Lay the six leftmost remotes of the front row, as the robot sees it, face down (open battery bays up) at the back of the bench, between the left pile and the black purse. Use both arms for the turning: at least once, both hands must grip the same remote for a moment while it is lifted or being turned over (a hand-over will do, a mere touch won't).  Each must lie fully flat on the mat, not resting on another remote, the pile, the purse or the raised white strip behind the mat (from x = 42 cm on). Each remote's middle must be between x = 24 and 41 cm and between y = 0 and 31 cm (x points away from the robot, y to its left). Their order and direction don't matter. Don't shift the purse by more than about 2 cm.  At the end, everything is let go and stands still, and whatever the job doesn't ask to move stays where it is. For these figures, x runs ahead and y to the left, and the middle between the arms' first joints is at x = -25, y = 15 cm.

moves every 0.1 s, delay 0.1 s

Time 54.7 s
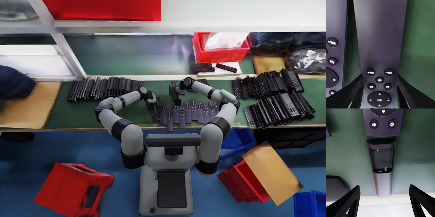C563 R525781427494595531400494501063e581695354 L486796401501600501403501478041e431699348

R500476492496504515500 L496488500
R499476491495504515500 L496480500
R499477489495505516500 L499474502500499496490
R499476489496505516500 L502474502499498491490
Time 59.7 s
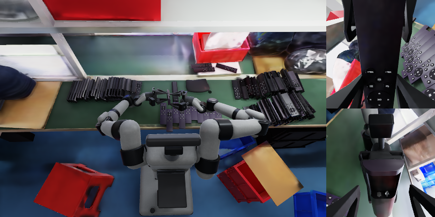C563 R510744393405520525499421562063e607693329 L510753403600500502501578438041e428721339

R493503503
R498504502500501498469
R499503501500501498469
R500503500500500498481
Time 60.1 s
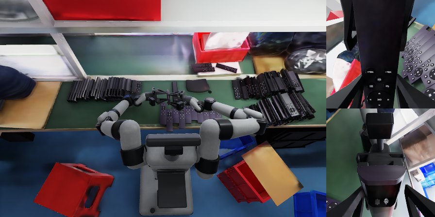C563 R508745393405521525499421562041e606694330 L510752403600500503502578438041e428721339

R500503500500500498492
R500502501500500499492
R500502501500500499492
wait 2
L499501500500500500518
L499501500500500500518
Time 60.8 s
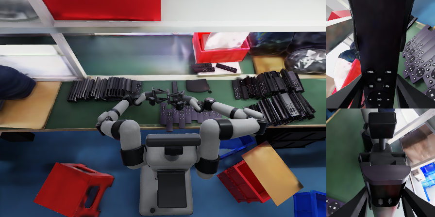C563 R508745394406521525499421562041e606694330 L510752404600499503502578438043e428720339

L500500499500500500514
hold
hold
hold
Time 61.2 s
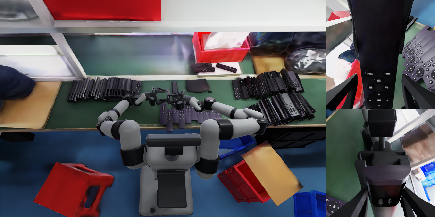C563 R508745394406522526498421562041e606694330 L510752403600499502502579438058e428720339

hold
R504500499 L498500500
R508500499 L496500500
R517504505501499495490 L491501501502501504500
R525508513503498490490 L485502501503503508500
R526511518506496485490 L482503502505504513500
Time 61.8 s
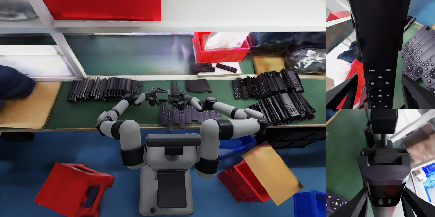C563 R511746395406525524495421562041e606693330 L509752403600502501499579439058e428719340

R522511519508494482490 L482504503506505516500
R518513519507493481490 L484508502506505517500
R515513520507492481490 L486509502506505517500
R514514520507492482490 L487513502506505517500
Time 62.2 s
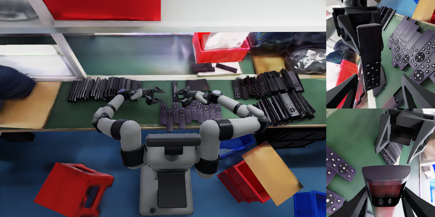C563 R521753402414546520470421553041e605691332 L504754403597523494478581447058e425712341

R514515520507493482490 L489513503506505517500
R513517519507493482490 L493514503506505516500
R511516519507493482490 L496514503506505516500
R511516520507493482490 L498515502505505516500
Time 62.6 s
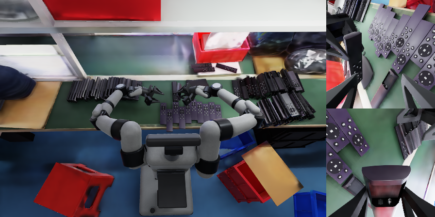C563 R527761411428568518442429540041e601691338 L499761403587548490452576456058e425707343

R511517519507493481490 L502514502506506516500
R510519519507493481490 L505512503506507516500
R509519518507493482490 L505512502506506515500
R509520518507493482490 L505512502506506515500
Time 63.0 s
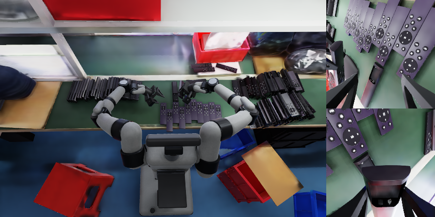C563 R532770419447583519422444527041e596693343 L500767404573568487433566466058e427704345

R509520517507492482490 L504513502506506516500
R508521516507492481490 L506512502506506516500
R506522515506493481490 L507511502506506515500
R505524513506493482490 L506512502506506515500
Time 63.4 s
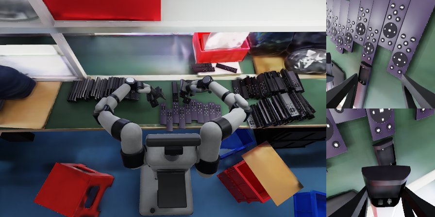C563 R535778424465591522409461515041e591695347 L500772404557582487419553476058e429702347

R506526512507493482490 L505512502506506515500
R504517506504496489490 L505506501504504509500
R502515504504497489490 L505505502504504509500
R504518505505496486490 L502508503505504511500
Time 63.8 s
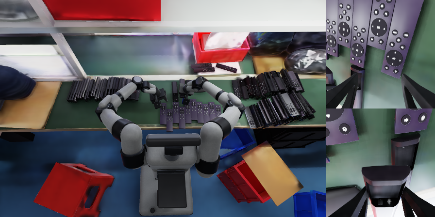C563 R537785429482594528402480505041e586698351 L502777404540591489409539485058e433701349

R503517503504496488490 L504507501504503509500
R500513502503497492490 L504506501504503509500
R503513502502498492490 L501507502504504510500
R504513501502498493490 L503506501503504509500
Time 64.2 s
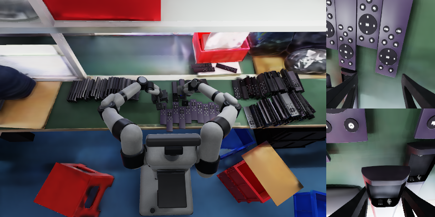C563 R538791430496594533400496499041e582700353 L502781405524597493403524492058e436700351

R501510500502498495490 L504504501502502506500
R501508500 L502504502503502506500
R502508500 L499505502503502508500
R503509499 L500505501503503509500
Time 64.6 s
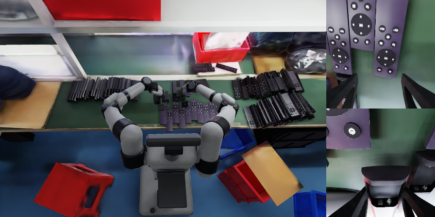C563 R538794431499594534400500497041e581701353 L502783405515599496401515496058e438700353

R502508499 L502504501503503508500
R501506500 L501503502504503508500
R500505500 L500503502504503509500
R499504500 L501501501502502506500
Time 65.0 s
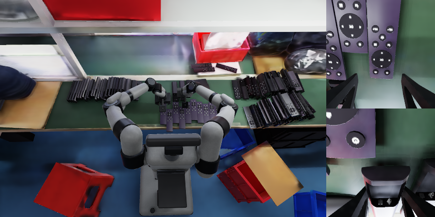C563 R539796430500594534400501498041e580702353 L502785405502600499400502501058e441700354

R499502500 L503499501
hold
hold
hold
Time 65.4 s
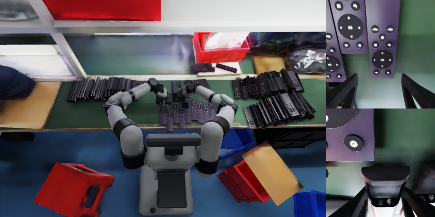C563 R539796430500594534400501498041e580703353 L503785405501600500400501502058e442700354

hold
hold
hold
R501501500499500500514 L499508501
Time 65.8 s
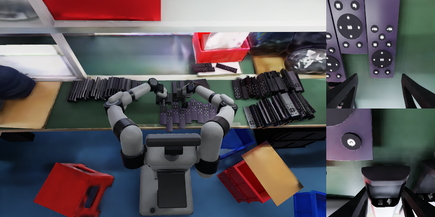C563 R538796430499594535400500498041e580703353 L503785405501600500400501502058e442700354

R501501500499500500510 L497516502
R500500500500500500507 L497520501
R498500499 L499519498
L502516499
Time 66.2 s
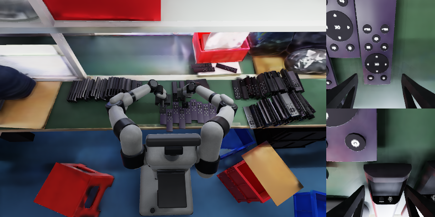C563 R539797431500594534400501498051e580703354 L501791406499600501400499502058e443703354

L503515500
R499496500 L502512499
R501493500 L502509498
R501485500 L502504499500500499493
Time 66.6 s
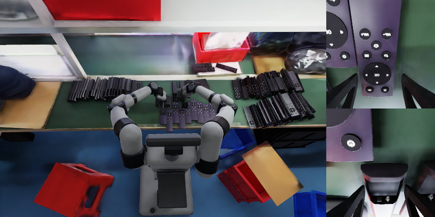C563 R538796430499594535400500497051e580702353 L502796406499600501400499502058e445705355

R504480501 L501502500500500499493
R504476501500501499513 L501501500500500499478
R503477500500501499513 L501501500500499499482
R503478497500500499509 L501501500500499499491
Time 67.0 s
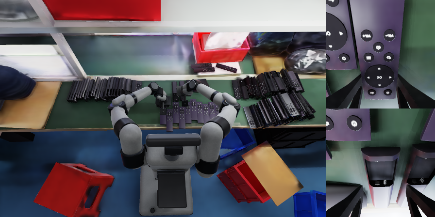C563 R538788430498594535400499498062e583698353 L502796406500600501400500502041e445706355

R503479496 L501501499500500499492
R502479494498502502500 L500501499500500499492
R502479494497503505500
R503479493496504509500 L498499500
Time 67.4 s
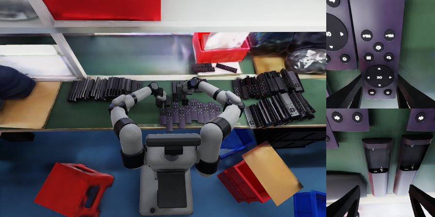C563 R537782428496594533400496498063e586694351 L502796405500600501400500502041e445706354

R502479493496505512500 L495497500
R499478493496506514500 L495491500
R498479491495505514500 L497485500
R498479490495505514500 L500481501499499496490
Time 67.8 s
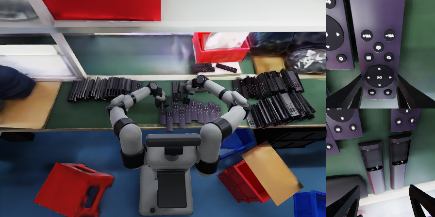C563 R536774424480594526403478507063e591690347 L501794405501600500400501501041e443705354

R498479490496505514500 L500481502497497492490
R497480489496505514500 L497483502495495487490
R497480489495505514500 L498483501494494485490
R498481488495505514500 L498484501494494484490
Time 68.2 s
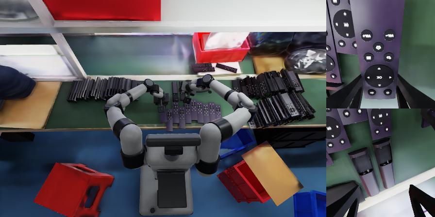C563 R535767419464591522410460516063e596688343 L502787406518598496402518495041e439703353

R497482487496505514500 L499486499493494483490
R496484486495505514500 L498486499493494483490
R496485486495506514500 L496486501493493484490
R496486485495506514500 L497485501493493483490
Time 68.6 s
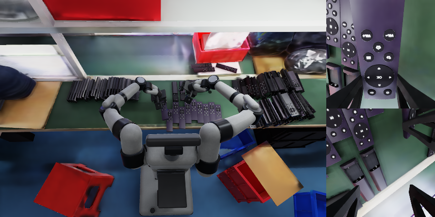C563 R533760414448583519420445524063e600686339 L502780406542590490410540485041e435703351

R496486485495505514500 L499485501493493483490
R497488485494506514500 L498486501493494483490
R496489484494506514500 L499485501494494483490
R494489483494505514500 L499485502494493483490
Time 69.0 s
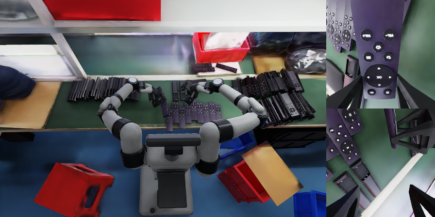C563 R530754408434573518435432534063e603684334 L503774407564576488424559473041e433706349

R494489484495505514500 L499485501493494483490
R494489484495505514500 L499485502493494483490
R494490483494506514500 L501484503493494483490
R493490484494506514500 L504483503494494483490
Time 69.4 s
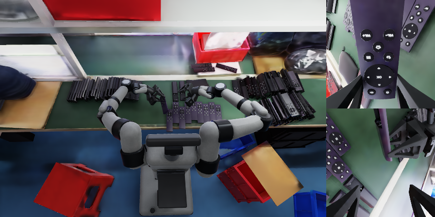C563 R527750401422560517451424542063e606683330 L502768408581558488443572461041e432710348

R492490484494506513500 L505483504494494482490
R492491485494506513500 L508484504494494482490
R491491486495506514500 L509486505494494482490
R496496492497504508500 L507490502496497489490
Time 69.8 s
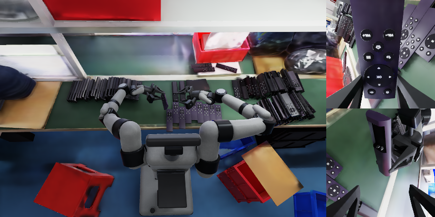C563 R523745395413545519470419551063e608683326 L504762410593536492465580450041e434714348

R495498493496503507500 L508492502497498490490
R493495495496504509500 L509491503497497489490
R490496492496504509500 L510493502496496489490
R495500495497503505500 L507496499497498493490
